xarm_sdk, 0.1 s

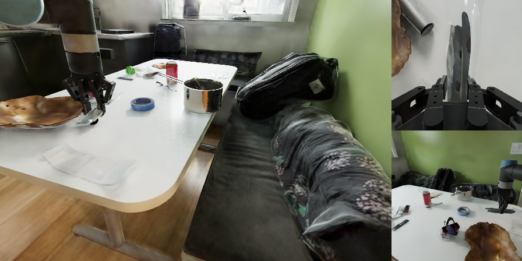R 396 42 98, -4 0 -100, 65 -76 -3, 27. Camera 200 -498 330, 67 55 -50, 65 -76 4
arm.set_servo_cartesian([396.3, 42.5, 97.6, -178.5, 2.0, 40.3])
arm.set_gripper_position(273)

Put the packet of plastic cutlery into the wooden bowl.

arm.set_servo_cartesian([367.0, 102.6, 97.8, -179.0, 4.2, 13.2])
arm.set_gripper_position(1)
